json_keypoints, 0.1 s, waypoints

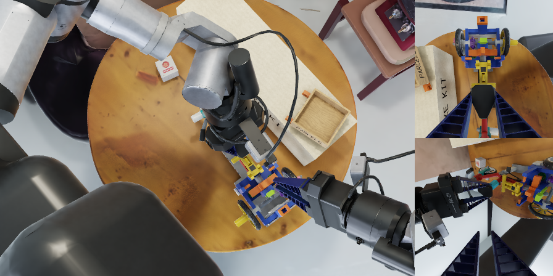R 316 -70 316, -23 78 -58, -14 -61 -78, 21. L 324 32 224, -7 -46 -89, -99 11 2, 36. Camera 166 -33 1312, 11 12 -99, 74 -67 0
{"right": {"points": [343.5, -164.0, 385.3, 318.9, -57.3, 332.0, 313.2, -82.4, 300.2]}, "left": {"points": [332.5, 86.8, 331.0, 296.7, 35.0, 225.1, 352.0, 29.0, 223.9]}}

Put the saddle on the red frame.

{"right": {"points": [344.2, -164.0, 385.2, 319.5, -57.2, 332.2, 313.7, -82.5, 300.0]}, "left": {"points": [332.9, 87.4, 330.5, 291.7, 36.3, 224.3, 359.8, 28.8, 223.6]}}
